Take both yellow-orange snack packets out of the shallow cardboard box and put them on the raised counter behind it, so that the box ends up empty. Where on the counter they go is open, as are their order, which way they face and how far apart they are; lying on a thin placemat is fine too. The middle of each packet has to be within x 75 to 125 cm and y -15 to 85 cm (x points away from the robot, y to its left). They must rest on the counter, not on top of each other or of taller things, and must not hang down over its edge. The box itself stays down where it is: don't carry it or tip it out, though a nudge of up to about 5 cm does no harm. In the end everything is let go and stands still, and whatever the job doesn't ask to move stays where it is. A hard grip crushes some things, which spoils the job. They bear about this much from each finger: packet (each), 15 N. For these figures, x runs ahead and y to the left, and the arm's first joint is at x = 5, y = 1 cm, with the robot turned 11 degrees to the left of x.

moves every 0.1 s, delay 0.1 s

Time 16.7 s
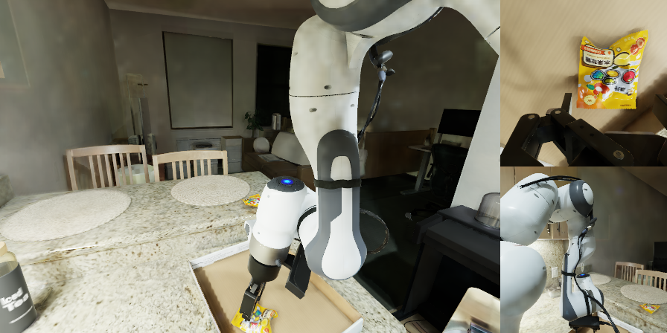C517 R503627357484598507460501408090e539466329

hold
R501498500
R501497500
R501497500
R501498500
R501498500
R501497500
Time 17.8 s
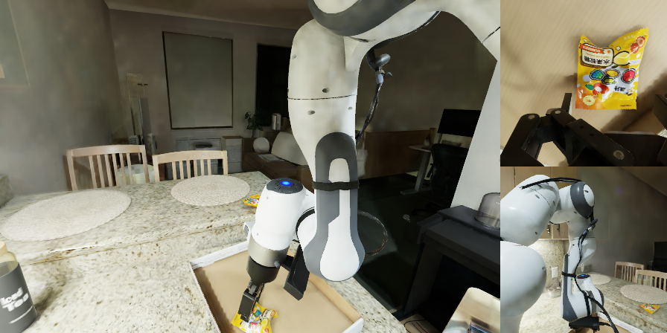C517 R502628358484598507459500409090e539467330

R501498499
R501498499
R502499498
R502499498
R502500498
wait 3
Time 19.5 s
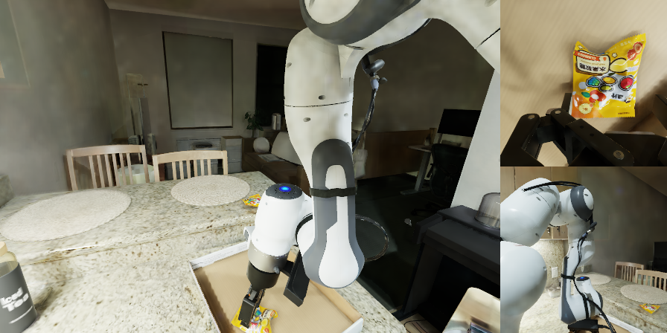C517 R503632356485599506459499409090e536470330

R493526508
R493521508
R494518508
R495514508
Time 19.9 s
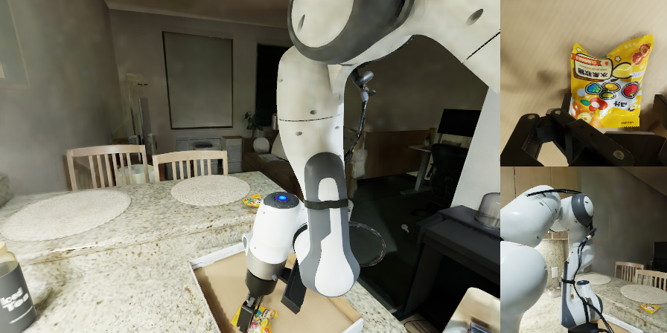C517 R502636356485599506459499409090e533474331

R496512508
R496510507
R496509506
R496509506
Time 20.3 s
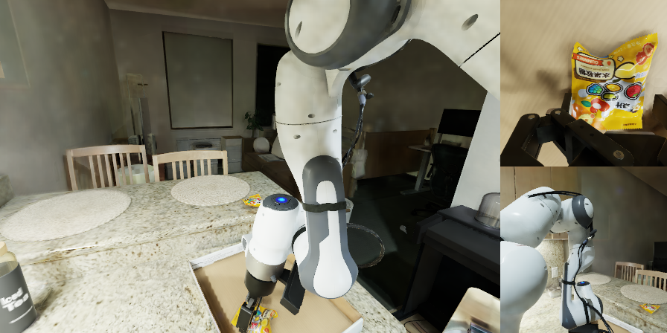C517 R502637357485599506459499409090e533476331

R497509506
R497509505
R498507503
R499504502
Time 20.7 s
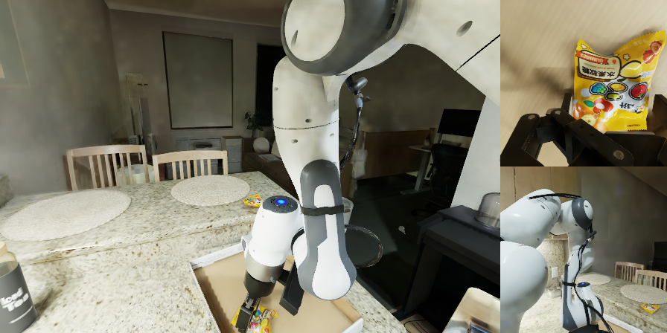C517 R501639358484599507459500409090e532477331

hold
hold
R500498500
R500498499
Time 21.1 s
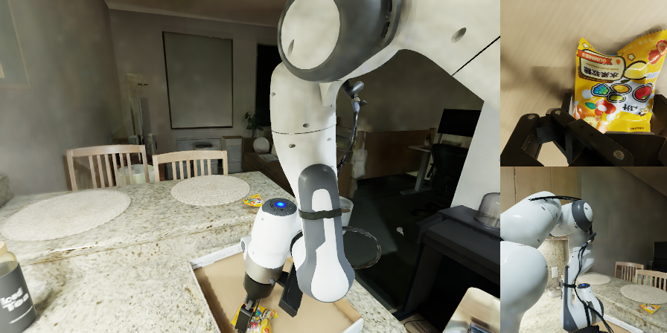C517 R501640358484598507460500408090e531479331

R500498499
R500498499
R500498499
R501498499
R501498499
R500498499
R501498499
R501498499
R501498499
R501498499
R501498499
R501499498
R502499498
R501500498
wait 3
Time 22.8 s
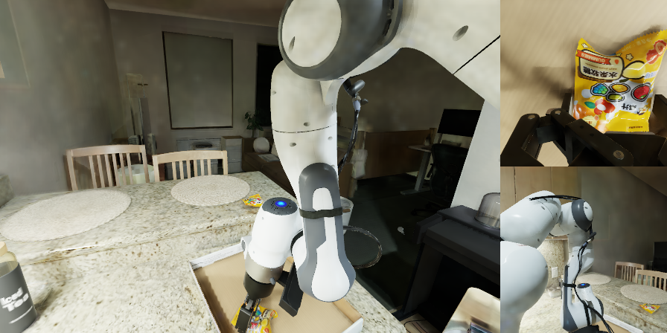C517 R501640358484598507460500408090e531478331

hold
R500500500500500500490
R500500500500500500490
R500500500500500500491
hold
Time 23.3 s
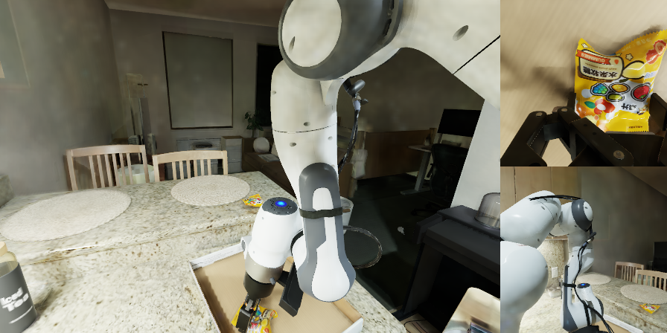C517 R501639358484598507460500408081e531478331

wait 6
R500494500
R500487500
R500474501
R501462501
R499449511499504499500
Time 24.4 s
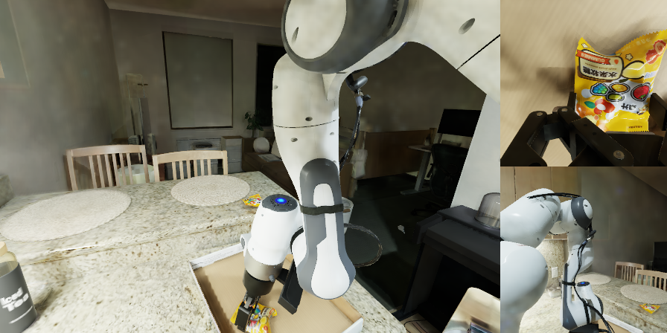C517 R500636358484598507460500409080e533475331

R497440521499507499500
R494447537500511500500
R493457548501512500500e555473517
R492475546501510500500
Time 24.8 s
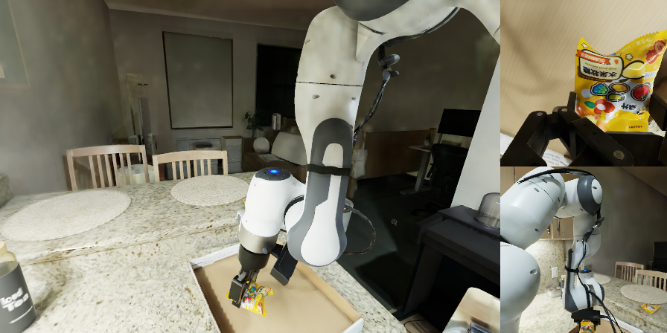C517 R497622364485598508453500412080e547464334

R488489541500508500500
R487498531499505500500
R487502524499503500500
R489505516
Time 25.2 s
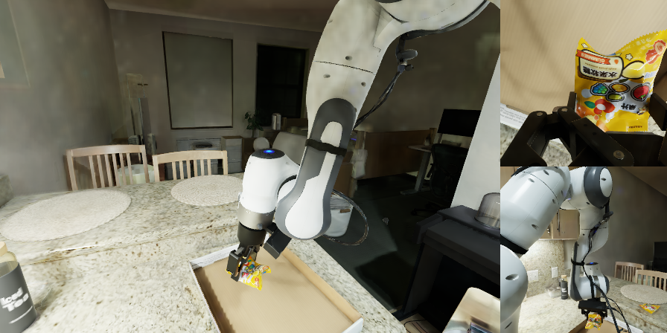C517 R496616375486599510446501416080e557460337

R492507512
R493508509
R494507508
R495507508
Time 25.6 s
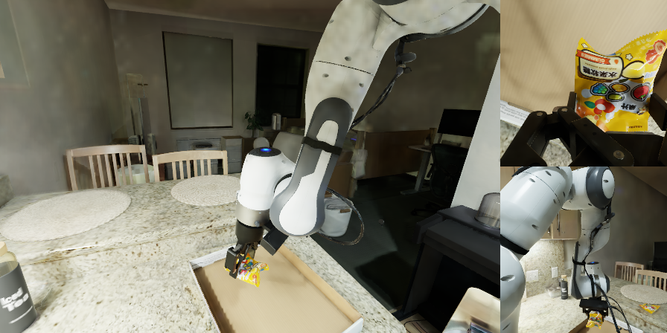C517 R495616376486599509446500416080e557461338

R495506508
R496505508
R497504505
R498503503
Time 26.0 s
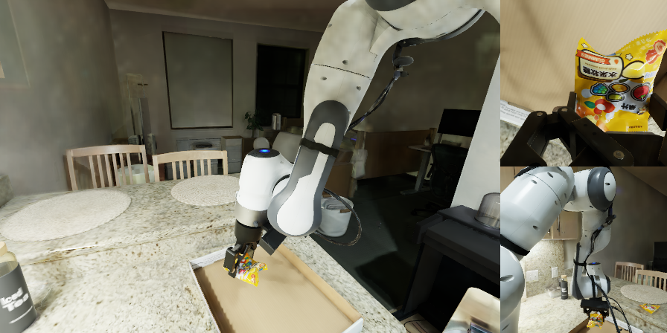C517 R494617378486599509446500416080e557462339

hold
hold
hold
R501498499
